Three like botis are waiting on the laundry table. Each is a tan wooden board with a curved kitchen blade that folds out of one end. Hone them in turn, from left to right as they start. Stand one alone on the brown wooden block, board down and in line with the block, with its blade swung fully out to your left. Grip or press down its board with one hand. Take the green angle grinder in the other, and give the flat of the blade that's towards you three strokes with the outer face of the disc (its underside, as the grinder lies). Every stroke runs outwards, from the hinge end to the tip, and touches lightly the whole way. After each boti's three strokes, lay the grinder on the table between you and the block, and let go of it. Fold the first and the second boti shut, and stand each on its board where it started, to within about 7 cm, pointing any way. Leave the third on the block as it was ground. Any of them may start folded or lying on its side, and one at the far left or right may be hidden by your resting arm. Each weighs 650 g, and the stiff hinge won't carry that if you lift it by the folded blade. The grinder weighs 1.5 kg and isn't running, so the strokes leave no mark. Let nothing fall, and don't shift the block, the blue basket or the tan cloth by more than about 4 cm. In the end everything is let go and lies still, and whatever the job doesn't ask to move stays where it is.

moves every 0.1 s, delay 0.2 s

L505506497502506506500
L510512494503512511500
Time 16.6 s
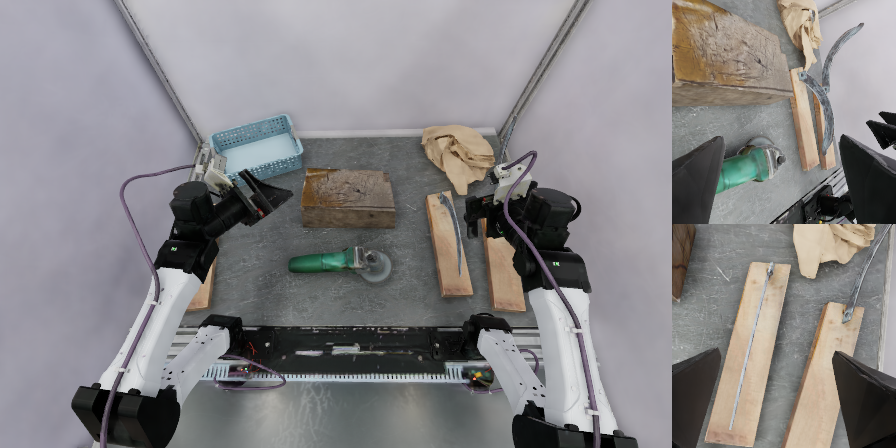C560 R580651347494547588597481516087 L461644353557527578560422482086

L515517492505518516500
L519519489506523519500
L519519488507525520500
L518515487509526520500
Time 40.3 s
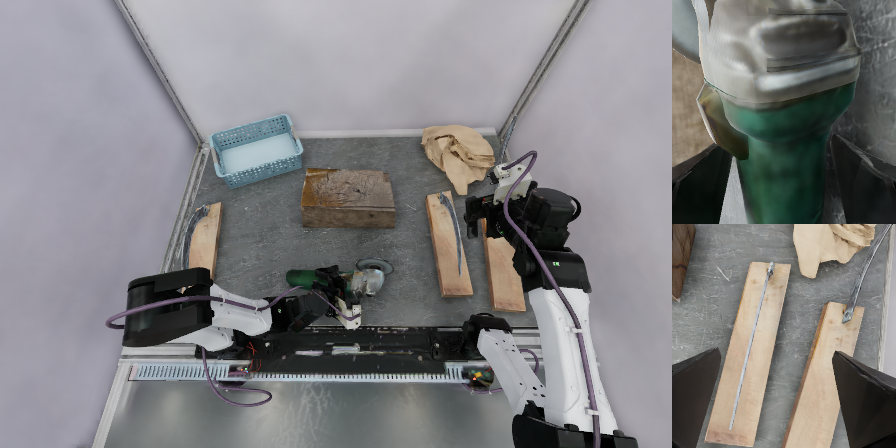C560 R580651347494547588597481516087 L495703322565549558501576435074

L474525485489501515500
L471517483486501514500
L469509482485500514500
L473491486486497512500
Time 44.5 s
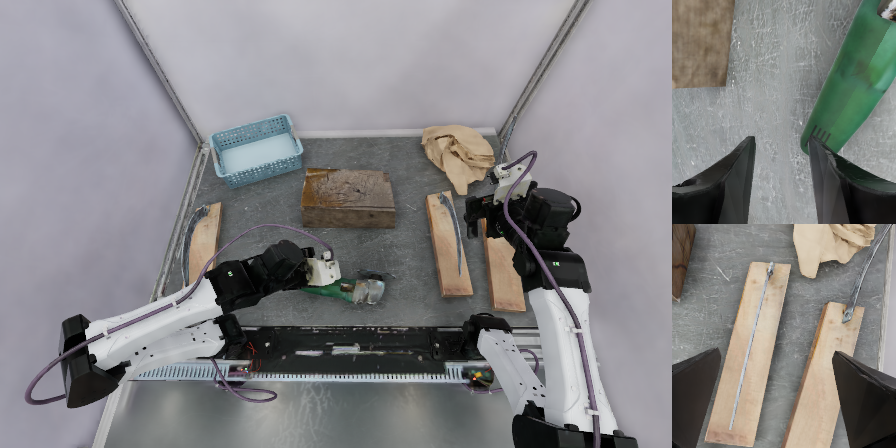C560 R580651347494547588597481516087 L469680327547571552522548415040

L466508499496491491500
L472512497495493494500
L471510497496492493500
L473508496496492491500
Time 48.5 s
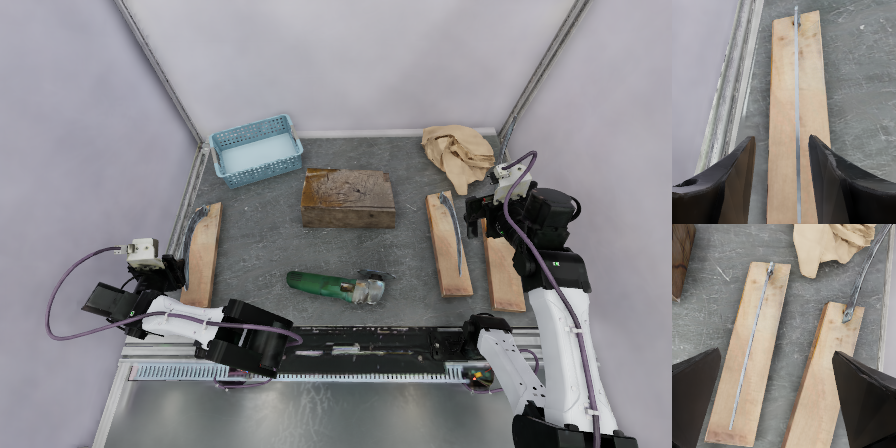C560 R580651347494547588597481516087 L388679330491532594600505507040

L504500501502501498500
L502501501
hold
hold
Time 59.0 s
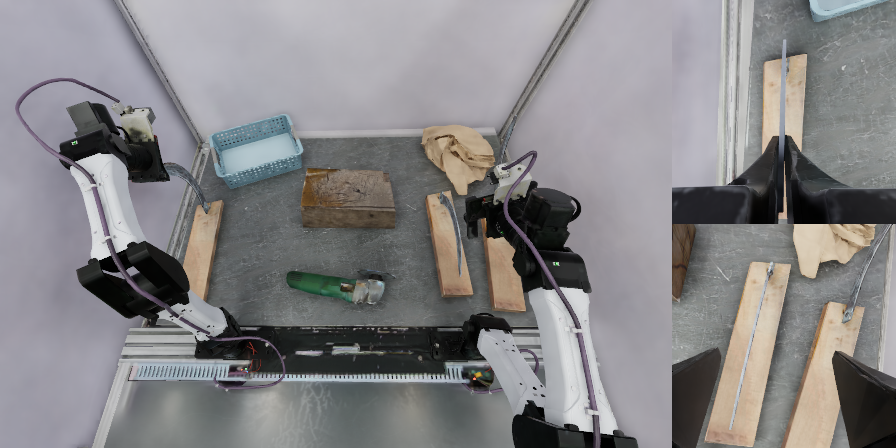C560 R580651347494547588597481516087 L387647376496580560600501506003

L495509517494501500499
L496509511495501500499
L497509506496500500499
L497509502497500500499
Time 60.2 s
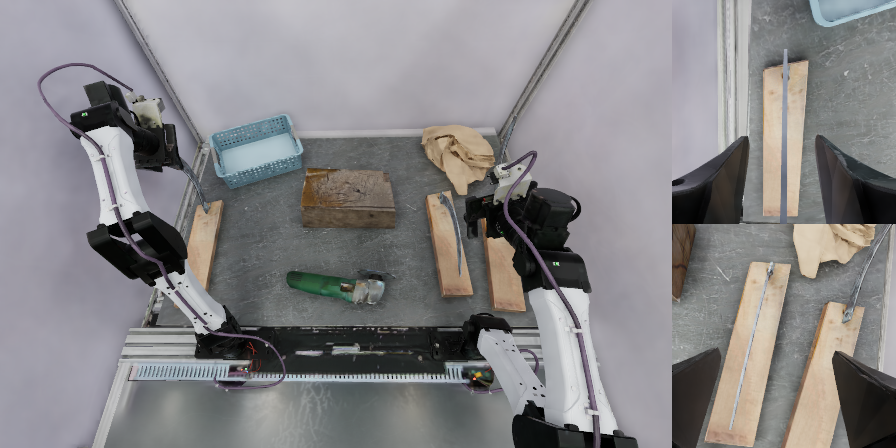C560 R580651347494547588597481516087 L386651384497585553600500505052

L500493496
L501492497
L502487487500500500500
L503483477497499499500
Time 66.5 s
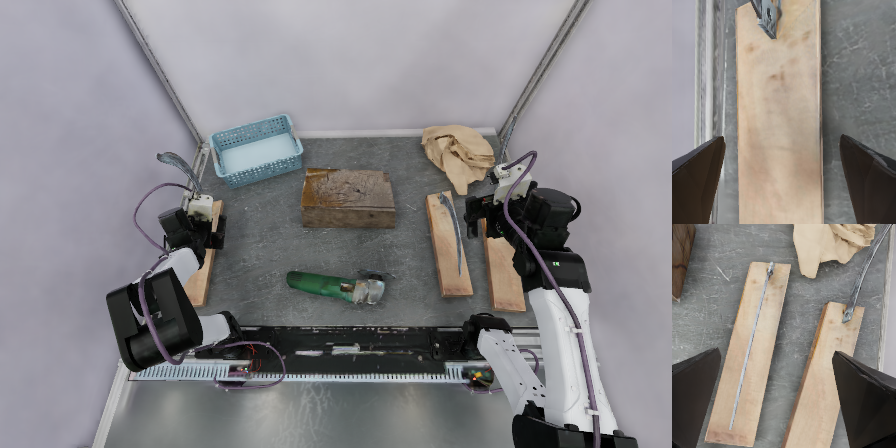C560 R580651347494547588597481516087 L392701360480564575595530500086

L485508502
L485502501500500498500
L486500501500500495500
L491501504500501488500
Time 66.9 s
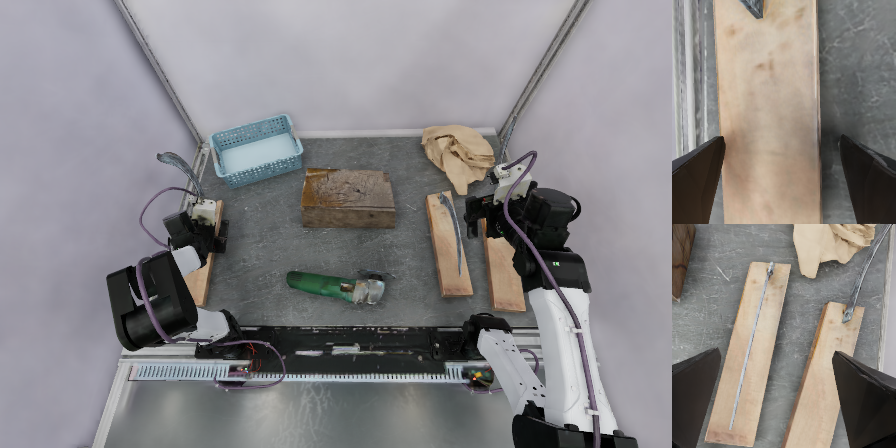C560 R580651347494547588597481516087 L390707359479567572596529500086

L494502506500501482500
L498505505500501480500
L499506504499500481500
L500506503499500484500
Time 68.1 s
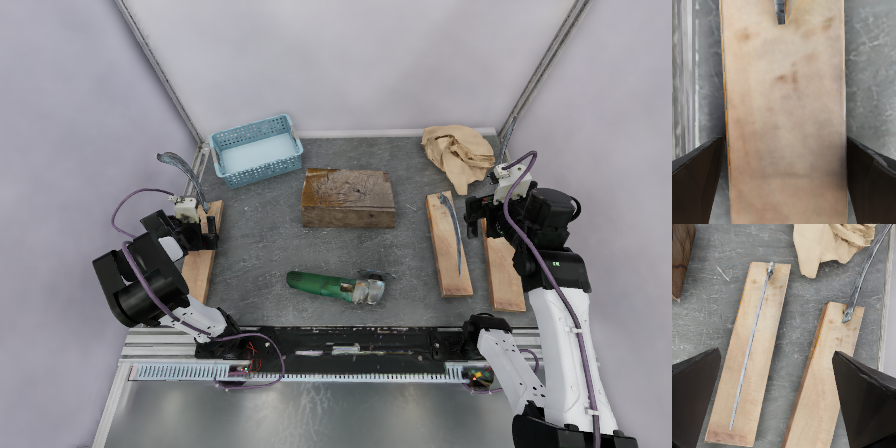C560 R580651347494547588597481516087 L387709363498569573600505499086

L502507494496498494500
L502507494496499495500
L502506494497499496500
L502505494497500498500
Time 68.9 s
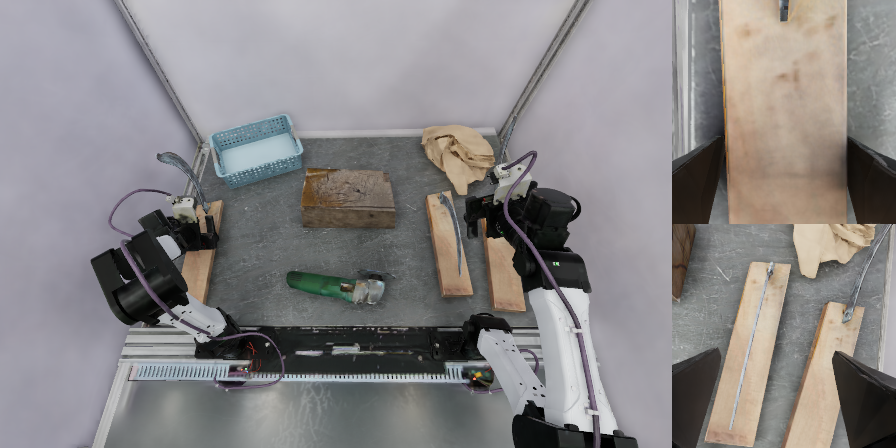C560 R580651347494547588597481516087 L387710362500570572600500500086

L501504496
L501503496
L501503497
L501503497
L501503497
L501503497
L501503497
L501503497
L501503497
L501503497
L501503497
L501503497499500499460
L501503497499500499460
L500503498499499499460
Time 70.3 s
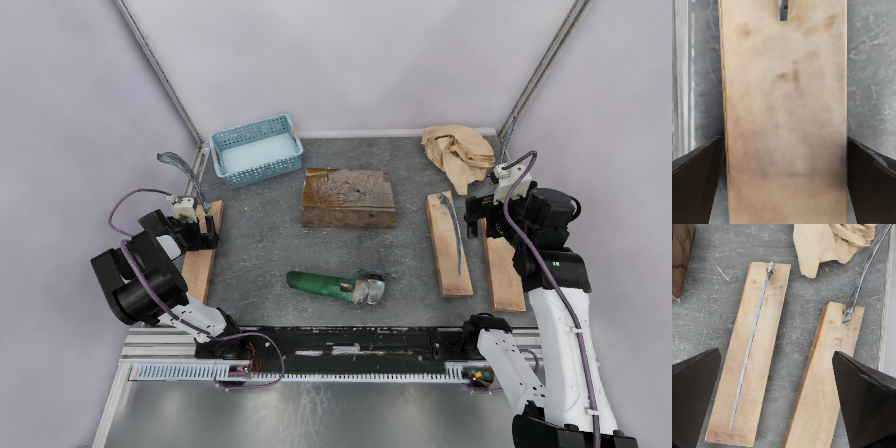C560 R580651347494547588597481516087 L387710362501570571600500499081

L501503498499499499460
L501503498499499499460
L501494498
L501485498
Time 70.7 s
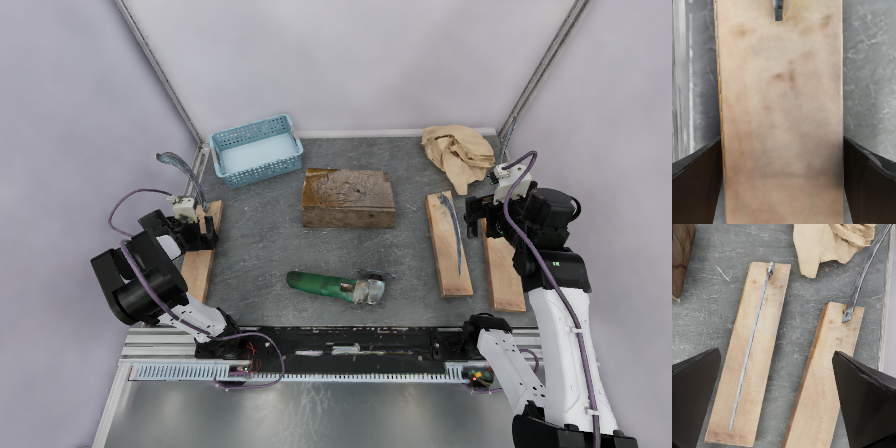C560 R580651347494547588597481516087 L387710362501570571600500499081

L500473498
L500461498
L499462502
L497463509506498501490
L493464518511499504490
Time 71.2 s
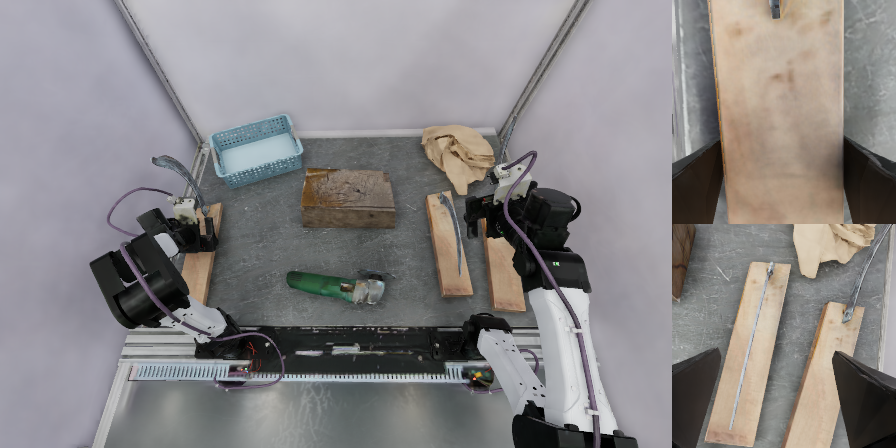C560 R580651347494547588597481516087 L389710356503578563600497499081

L491464523513499505490
L490464525514499505490
L490464525514500505490
L489465526514500505490
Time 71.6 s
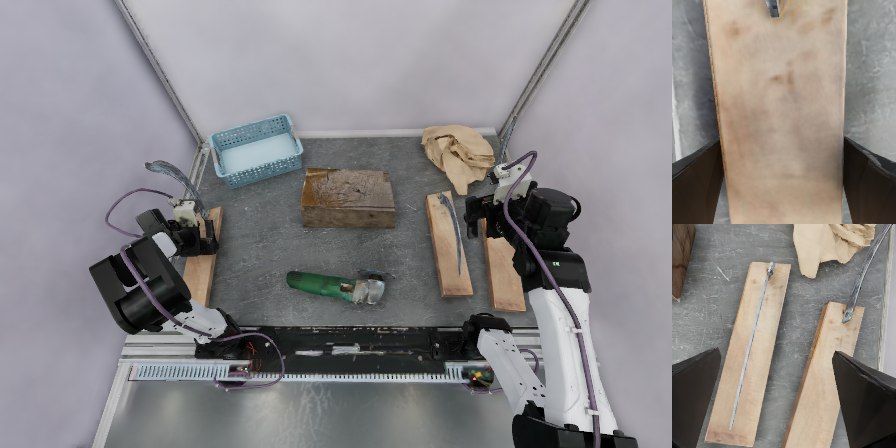C560 R580651347494547588597481516087 L390710354503580560600496500081

L488466528515500506490
L486468529515501507490
L487473528514502507490
L489480523512503506490
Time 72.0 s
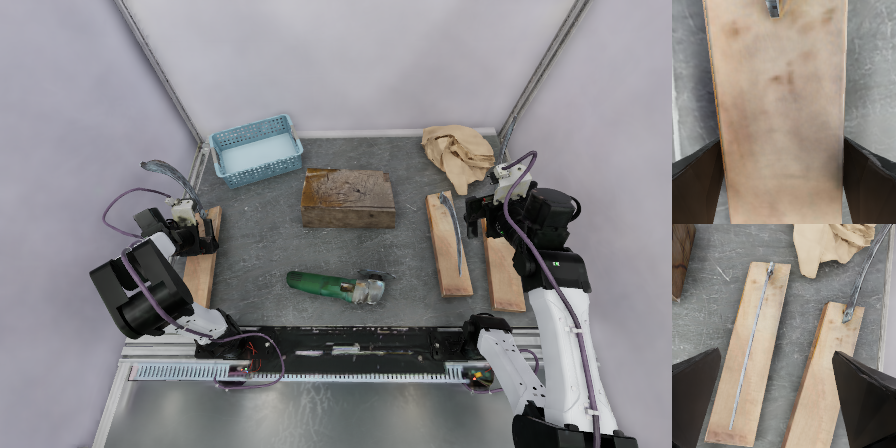C560 R580651347494547588597481516087 L390706355502579561600495503081

L492487519510503505490
L494492513507502504490
L495494510505501504490
L495496507504501503490
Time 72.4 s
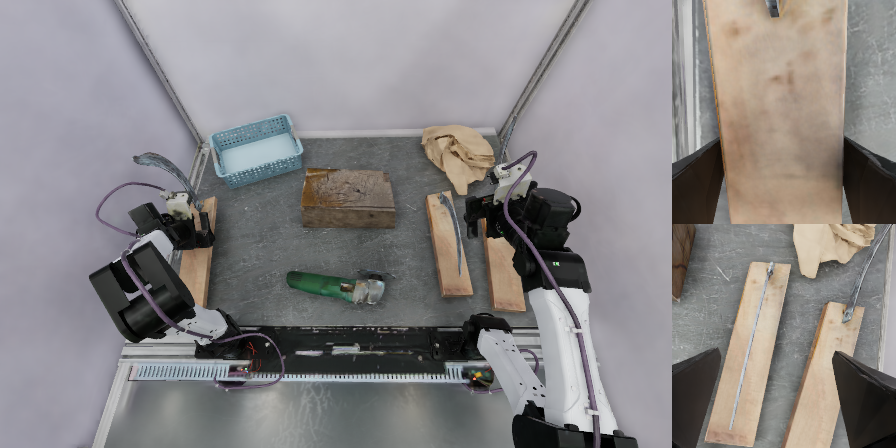C560 R580651347494547588597481516087 L388702359502574567600497501081

L496498504502500503490
L498500502
hold
L500503499
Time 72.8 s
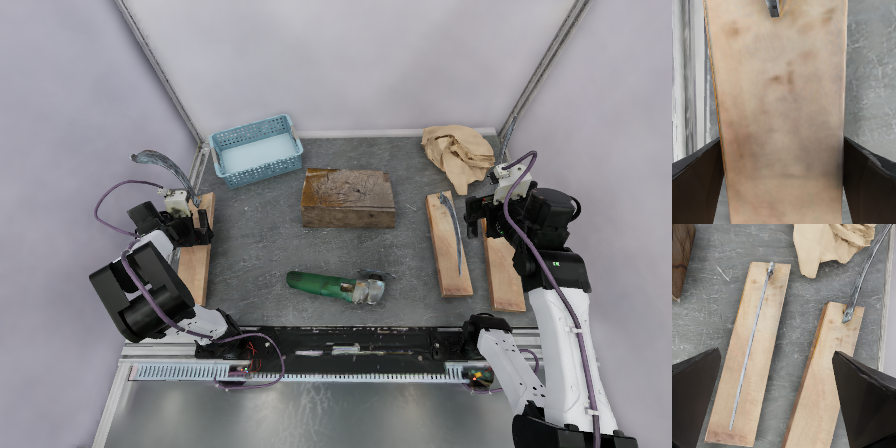C560 R580651347494547588597481516087 L387700361500571570600499501081

L501503498
L501503498
L501503498
L500503497
L500503497
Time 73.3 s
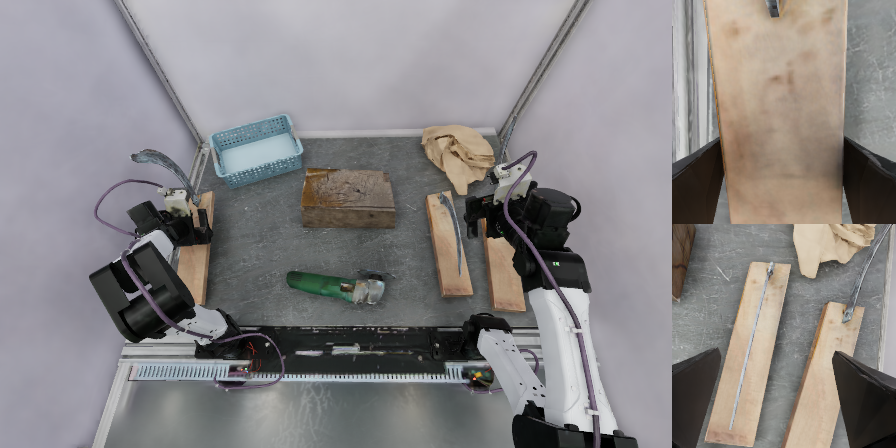C560 R580651347494547588597481516087 L387700361500571570600499500081

L499503497
L500503497
L500503497
L501503498
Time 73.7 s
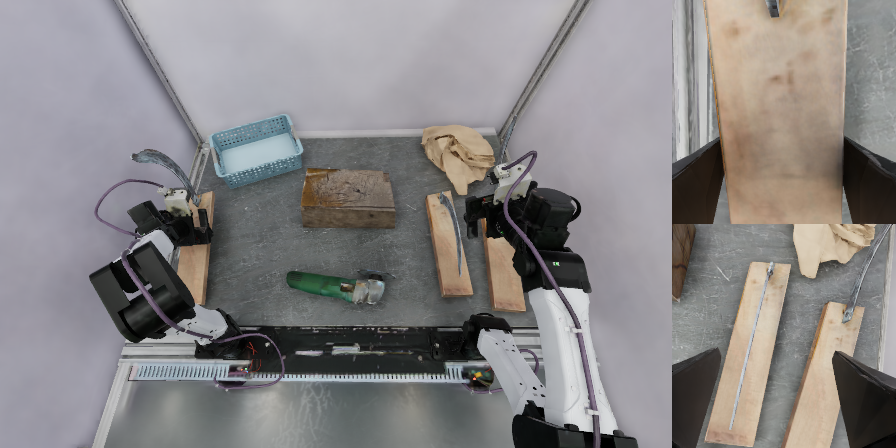C560 R580651347494547588597481516087 L387700361499571570600500501081

L501503498
L501502498
L514497505498499499490
L526492511497497498490
L536487516496496498490
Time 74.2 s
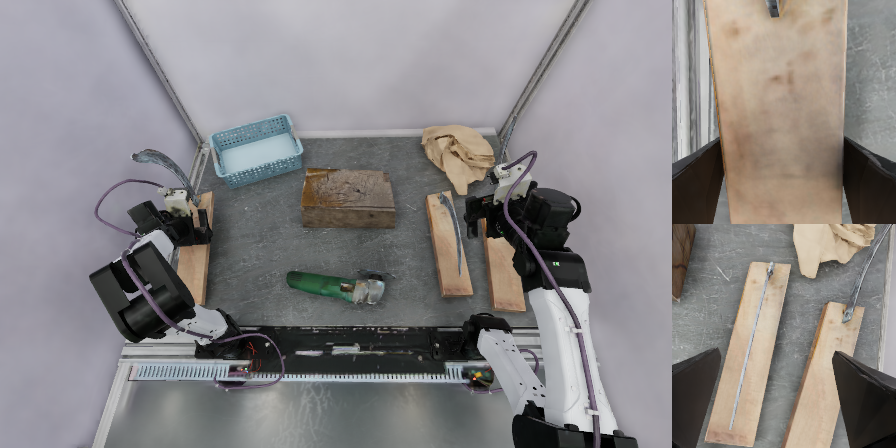C560 R580651347494547588597481516087 L388701362499572569600501501081

L539481518497493497490
L534476518498490498490
L528473519499487499490
L527470521500486500490
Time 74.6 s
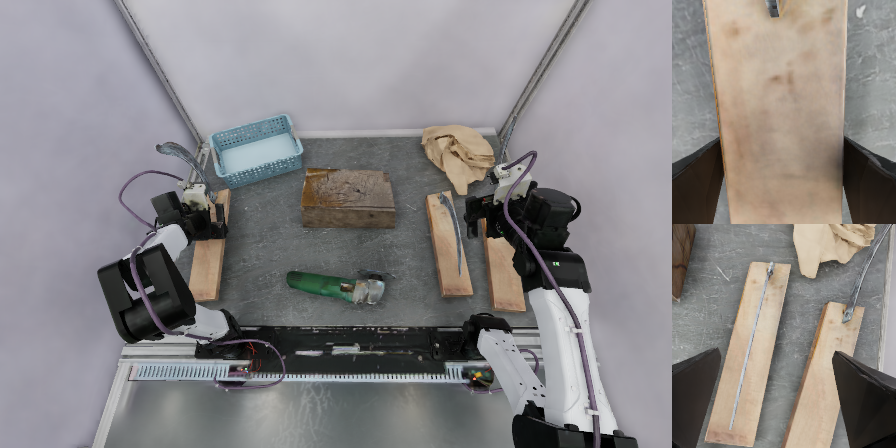C560 R580651347494547588597481516087 L403699366501576565600499500081

L527470521500486500490
L527470519500486500490
L527471518500486500490
L528473518500485500490
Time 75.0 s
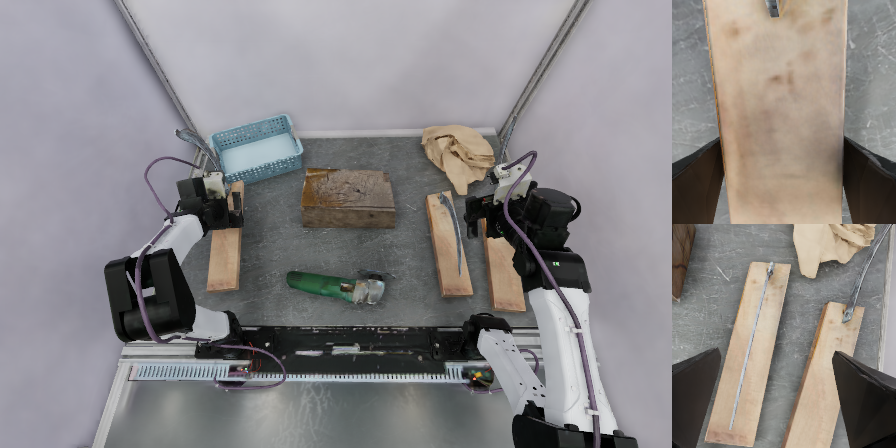C560 R580651347494547588597481516087 L414694371498577564600498505081

L528476517499485501490
L529479517499485501490
L528483516498484502490
L526486514497484502490
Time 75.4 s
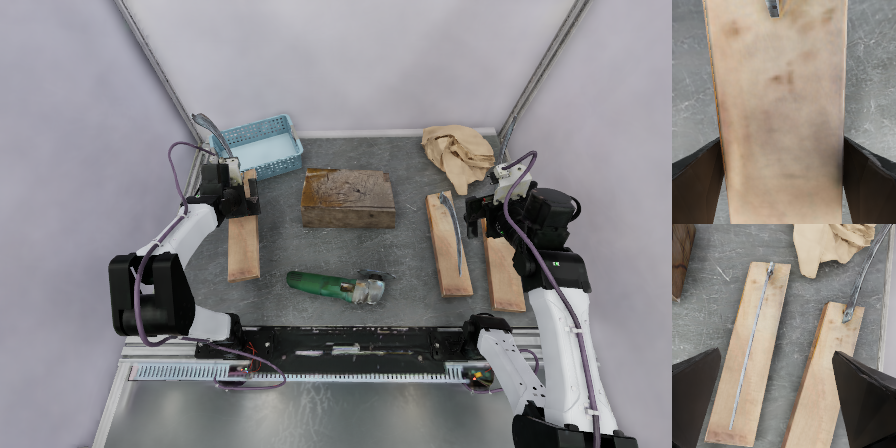C560 R580651347494547588597481516087 L428687376496576565599497510081

L527486513498483503490
L527485513499483503490
L526484513500483504490
L526484513501483505490
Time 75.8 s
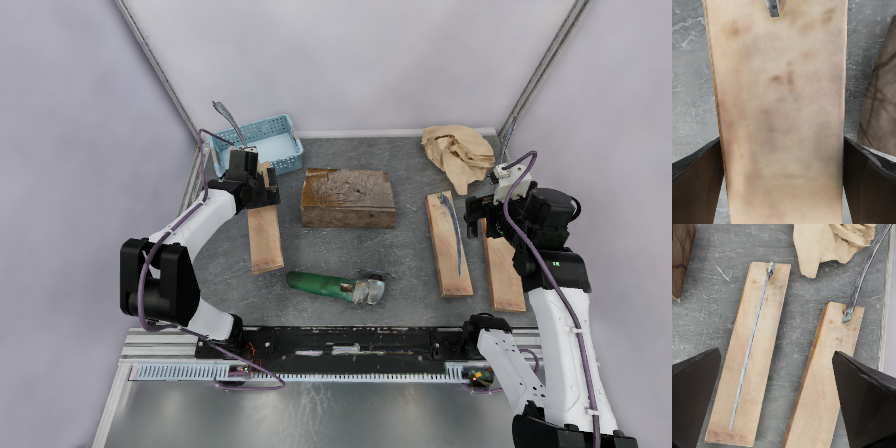C560 R580651347494547588597481516087 L441683379492578562599496516081

L526485512501483506490
L524486511501483506490
L525488510501483506490
L524489509502483507490
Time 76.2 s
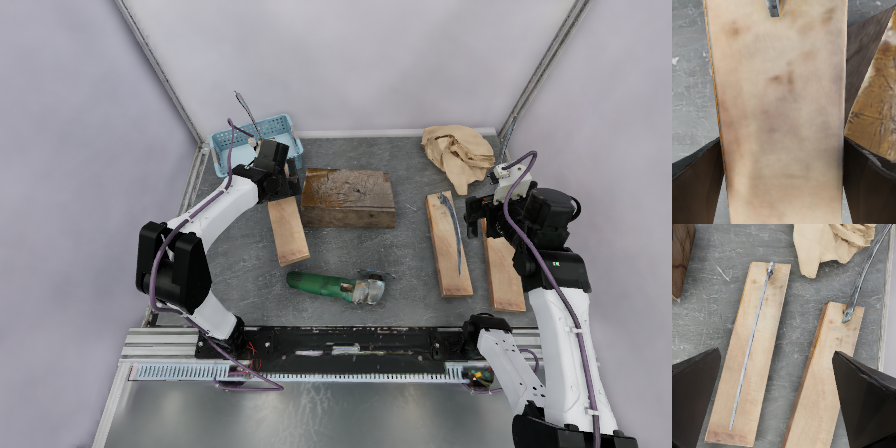C560 R580651347494547588597481516087 L457679383489578562597495524081

L522489508502483508490
L523492508503483508490
L522493507503483508490
L518495507503483509490
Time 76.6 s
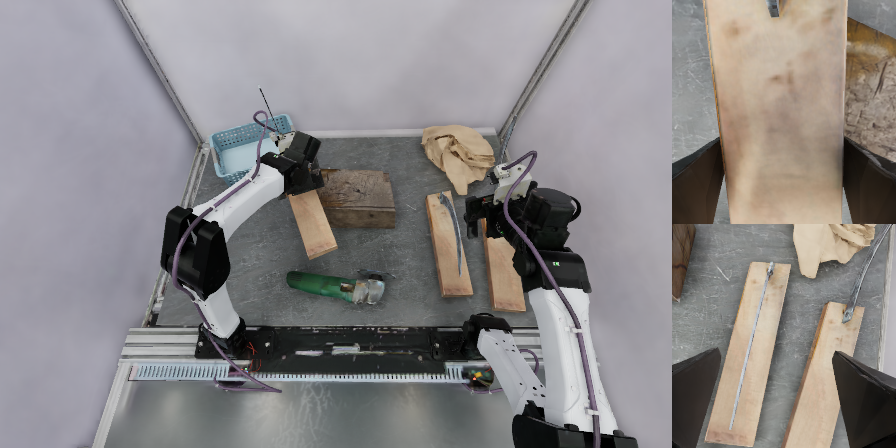C560 R580651347494547588597481516087 L470678386486577562595494529081

L506496504503485509490
L499497502503486510490
L494497501503487511490
L493495502503487511490
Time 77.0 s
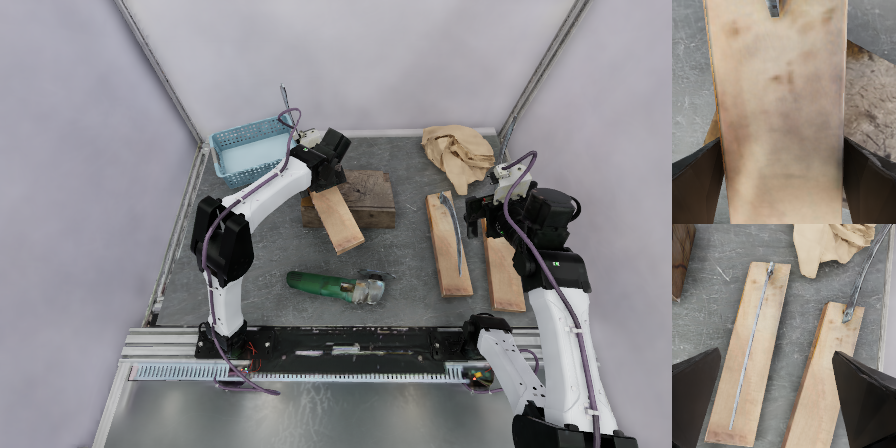C560 R580651347494547588597481516087 L482679387483577561593492535081

L495495504504489511490
L493495501503490511490
L490495500503491512490
L487494501503491512490
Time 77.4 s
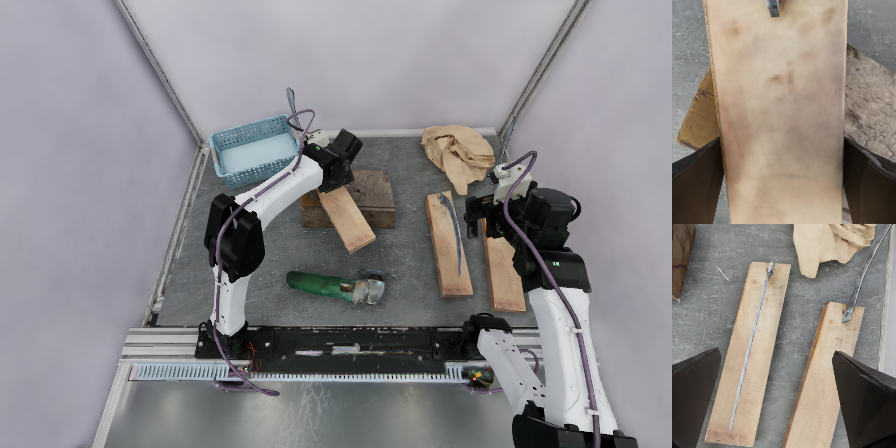C560 R580651347494547588597481516087 L488680388480577561591492540081

L486494501503491512490
L486494502503492512490
L485494501503492512490
L483494501503493512490
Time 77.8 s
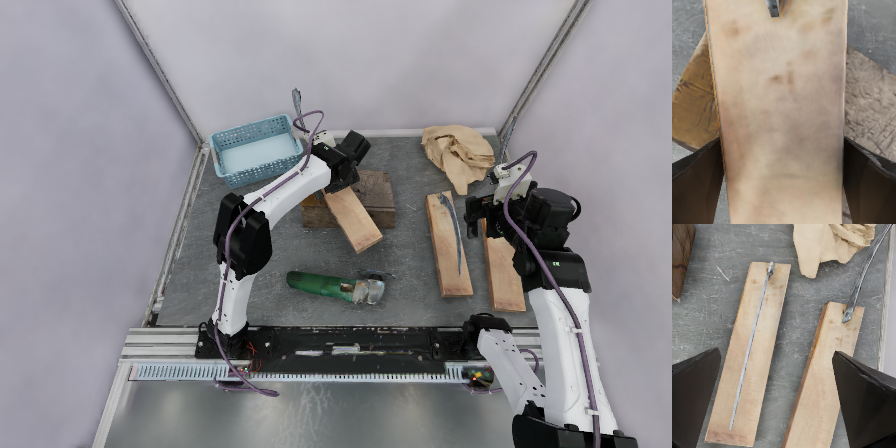C560 R580651347494547588597481516087 L490680388479577560590492542081

L480493500503493512490
L478492500503493512490
L478492501503494512490
L478492501503494512490
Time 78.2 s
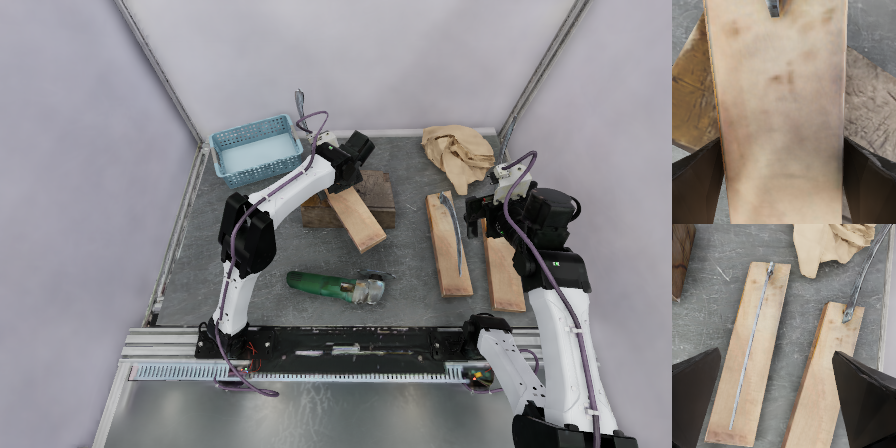C560 R580651347494547588597481516087 L492681388478577560590492543081

L478492501503494512490
L479492501503494512490
L481494501503495511490
L484496500502496509490
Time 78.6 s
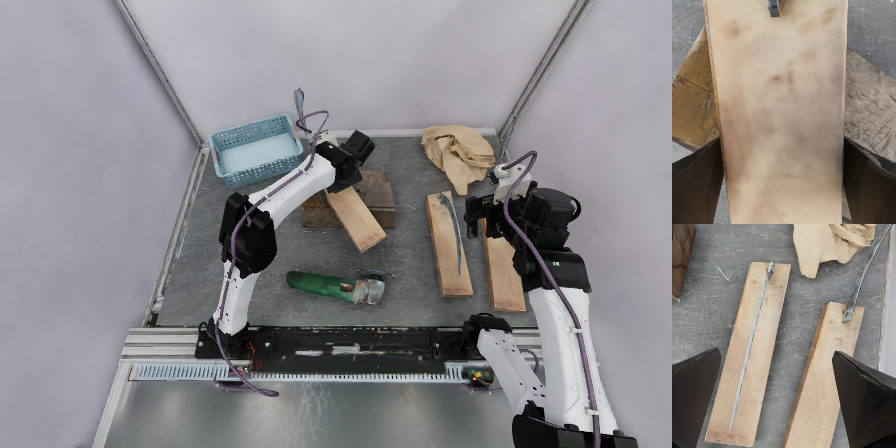C560 R580651347494547588597481516087 L490679388474575560589495545081

L488498500502498507490
L492499500501499505490
L496499501501499503490
L498500500
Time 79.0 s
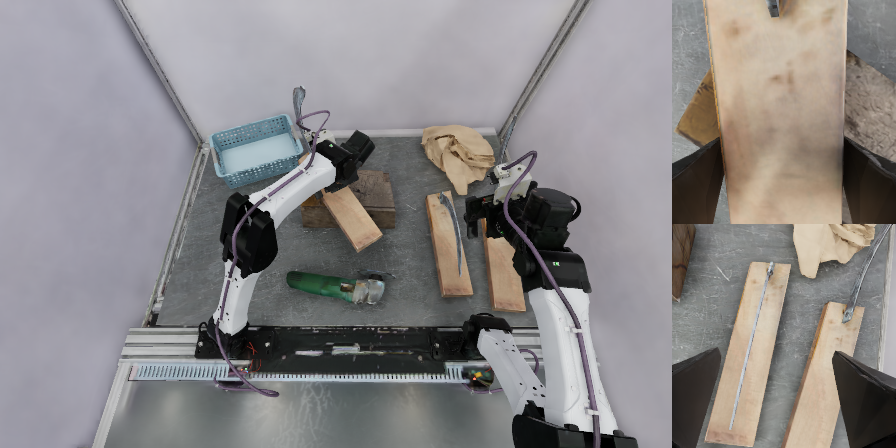C560 R580651347494547588597481516087 L487679388468573561588499548081

hold
hold
hold
hold
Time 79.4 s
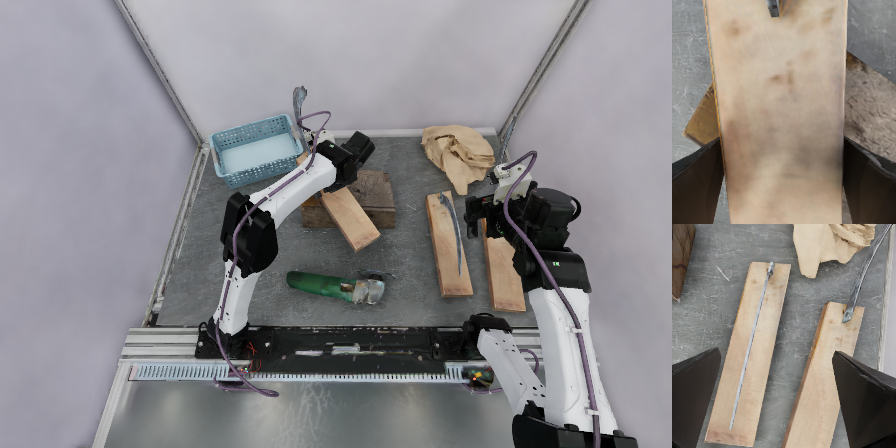C560 R580651347494547588597481516087 L486679388466572561588501548081

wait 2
L500507501
L500515500
L500520500
L500525500
L500523499
L501519501
L501519499499501499490
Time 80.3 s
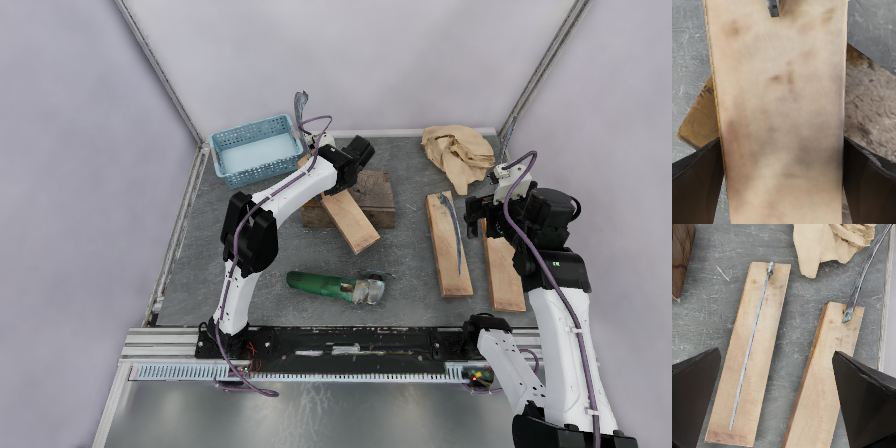C560 R580651347494547588597481516087 L486683388466572560588501548081

L500522496497501499490
L500525493495501500514
L499527490492502500507
L500520489493502501507
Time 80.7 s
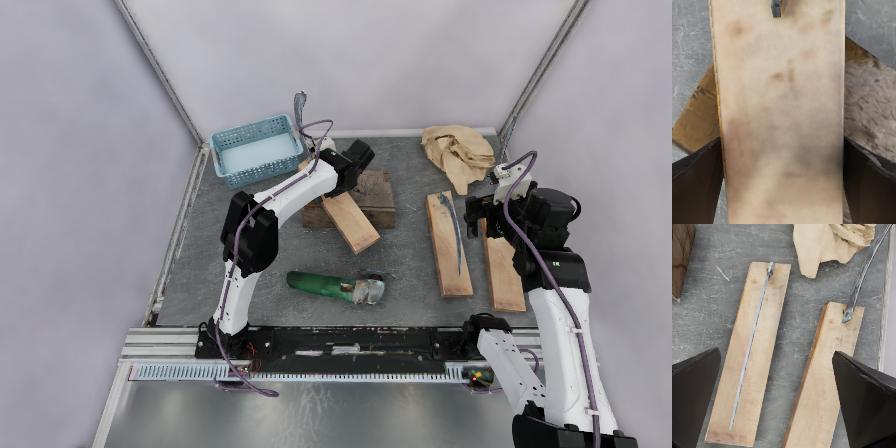C560 R580651347494547588597481516087 L486685388466572561588501548081

L501516486493502502500
L503505484496502503500
L505494482498502503500
L505479484502501503500
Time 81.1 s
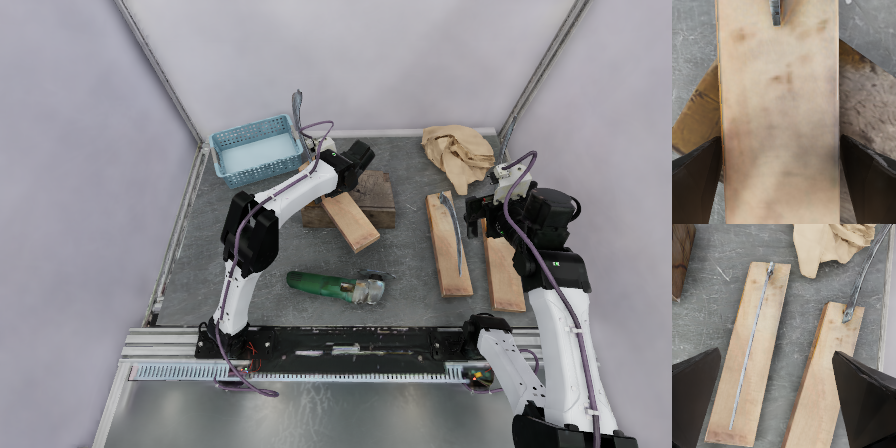C560 R580651347494547588597481516087 L487684389465569563588501548086

L504465487506500502500
L503471489504500500500
L501481490
L496497488497501499500
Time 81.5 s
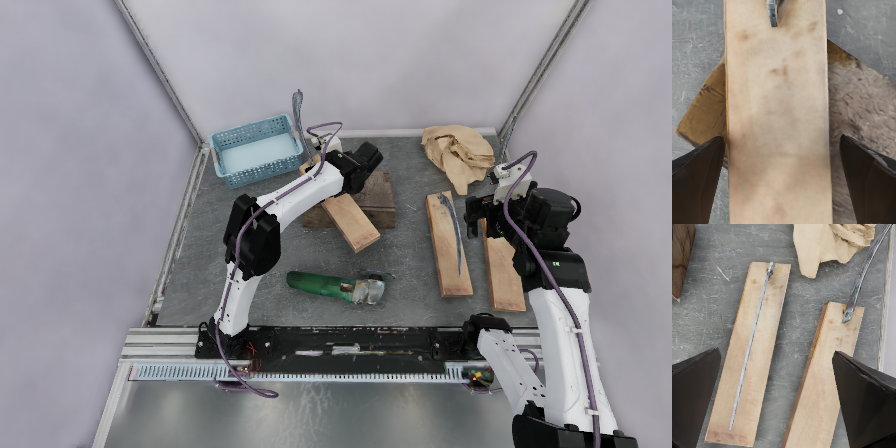C560 R580651347494547588597481516087 L490674388463561570588498548086

L493511487493501501500
L494516487491501501500
L495518487491502501500
L495517487491502501500
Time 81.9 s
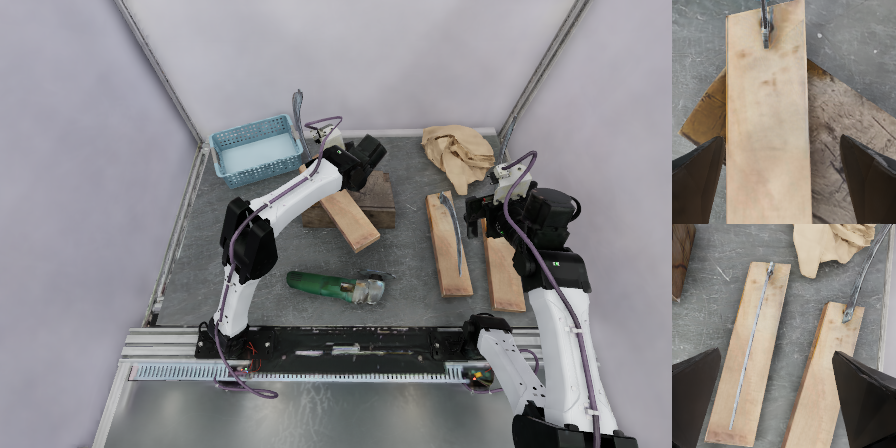C560 R580651347494547588597481516087 L489671388463559572587495549086

L497515489492502500500
L500508493495501499500
L502503497497501498500
L502500499
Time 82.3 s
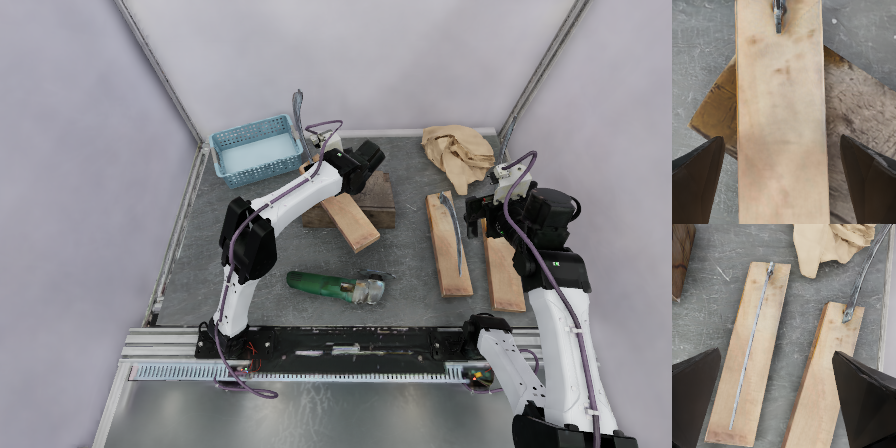C560 R580651347494547588597481516087 L488675385463564568588501548086

hold
hold
L500498502
L500498502
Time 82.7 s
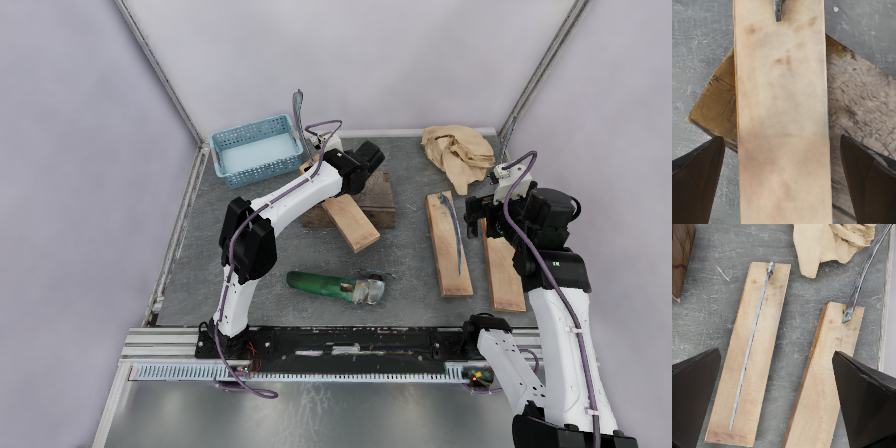C560 R580651347494547588597481516087 L489675385464565567588501547086

L500498502
L500498502
L500498502
L500498502
L500498502
R487501508498499503500 L494488498503504504500
R474501516496497506500 L487478495505508507500
R465501523494497508500 L482470492507511510500
R462497527495497509500 L479465492509513513500
R463491527497498508500 L481466494510513514500
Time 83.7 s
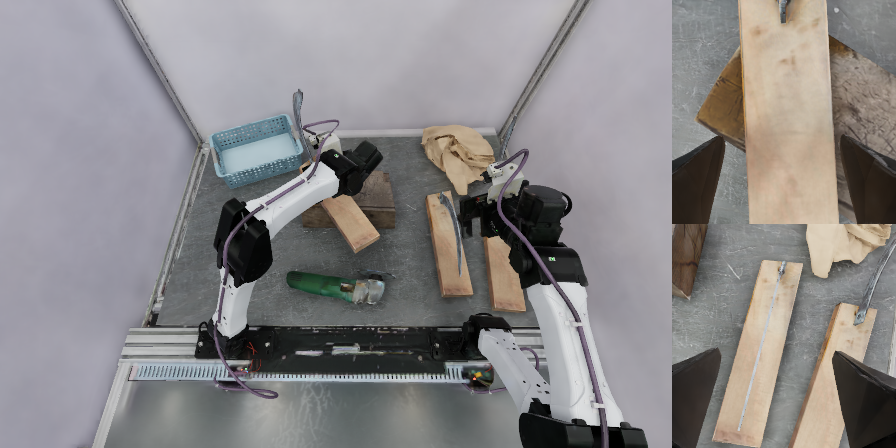C560 R572655351486554583596487524087 L485669382466562571591502542086

R462489526498498508500 L481471495509514516500
R474486518501500506500 L488483499506510514500
R473486519501500506500 L489483498506510514500
R470489519500500506500 L488482497506511515500
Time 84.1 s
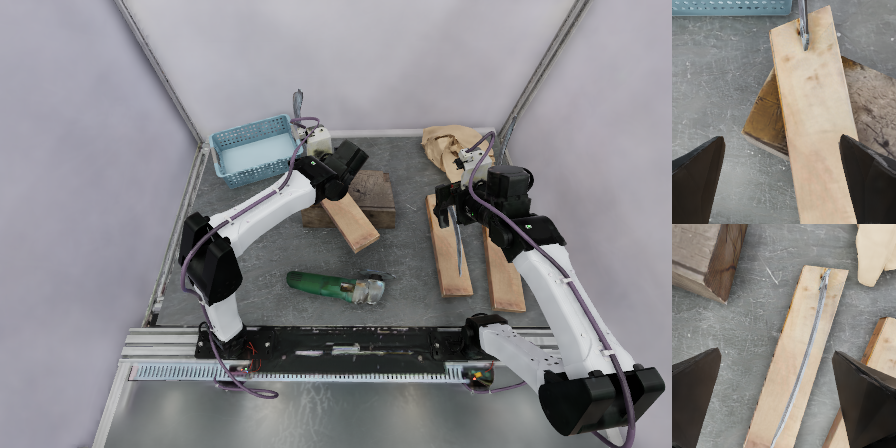C560 R562657357479559578595494530087 L478660379469554579594506533086

R461490523499497507500 L484480492506512517500
R457492525498497507500 L483472490508513516500
R458493524498498507500 L485467492510513516500
R457491524498498507500 L486470492510514516500
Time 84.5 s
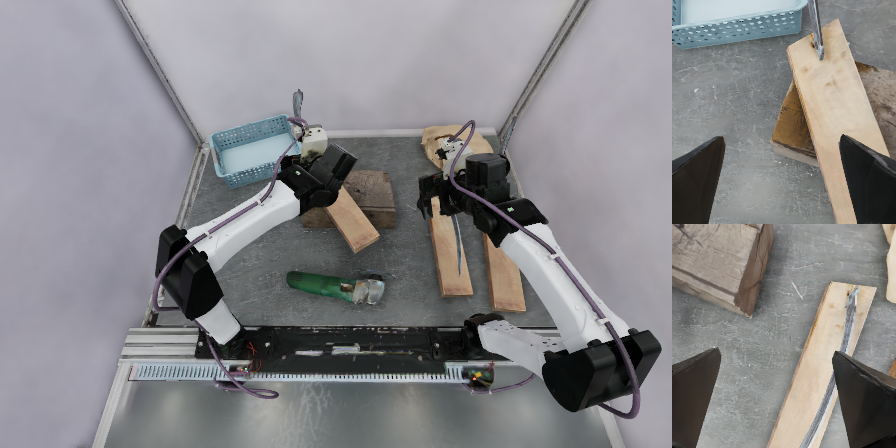C560 R550658363472562573594501535087 L472652376473545585596516523086

R457492523499498507500 L488473492509514517500
R457493523498498507500 L489475492509514517500
R457494522498498507500 L490475492509513517500
R456494522498498508500 L491475492509513517500
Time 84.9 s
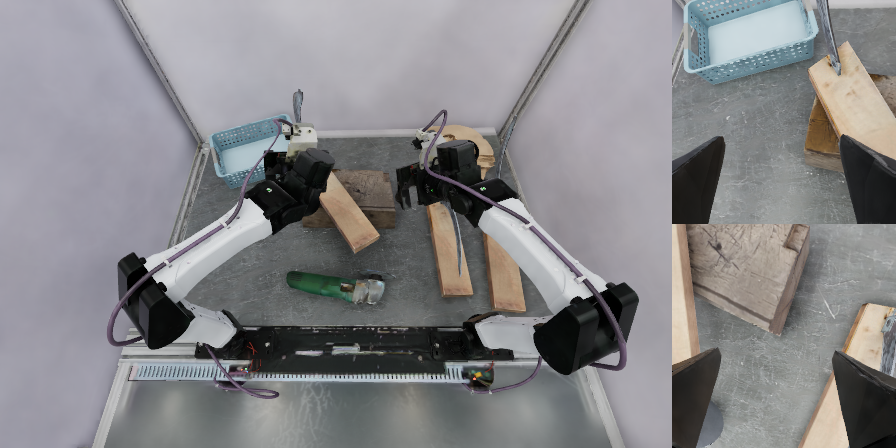C560 R539660369467564569592507538087 L466643372478534591596524514086

R454495521498498508500 L492476492509513517500
R454495520498498508500 L493477493509514517500
R452495519498497508500 L494479493509515516500
R452495519498497508500 L495480493509515516500
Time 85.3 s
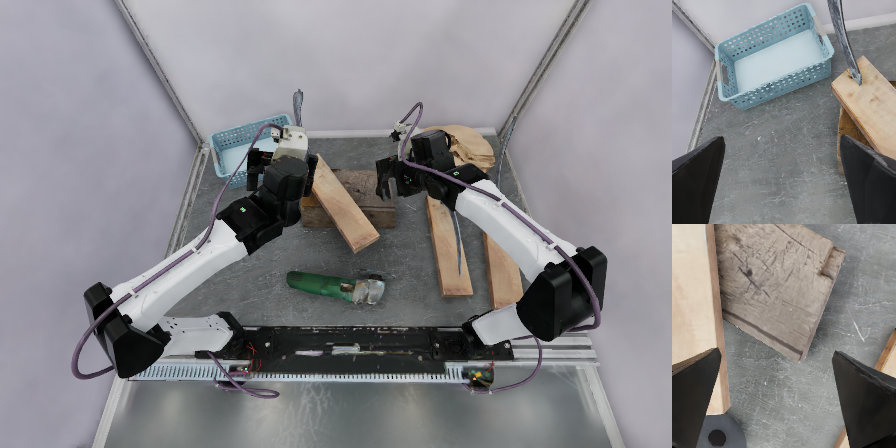C560 R525662376461566564590513541087 L458632366484521597593536507086

R452495518498497508500 L497480494509515516500
R451496517498497509500 L497481495510514517500
R451497516497496509500 L496482496510513517500
R451497516497496509500 L497483495510513517500
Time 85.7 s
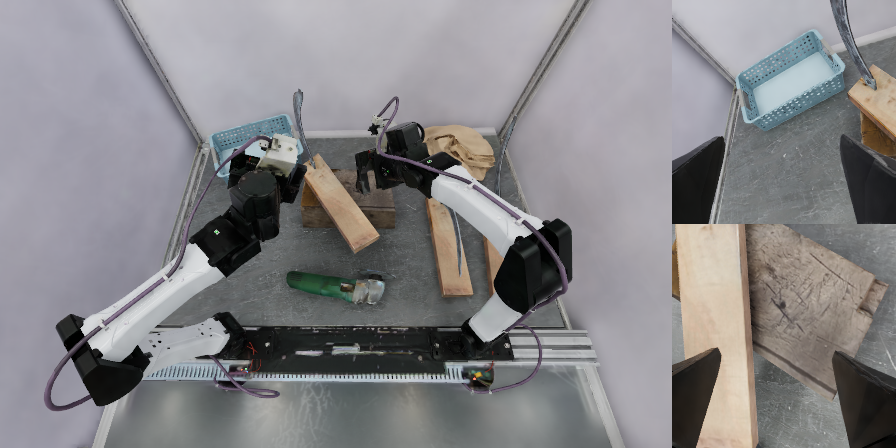C560 R512665382456566561588519543087 L453624361493509599589546502086

R452497516498496508500 L502489500507510513500
R455498514498496507500 L508495505505508510500
R461498511499497506500 L513503510502506507500
R467497509499497506500 L514508511500505506500
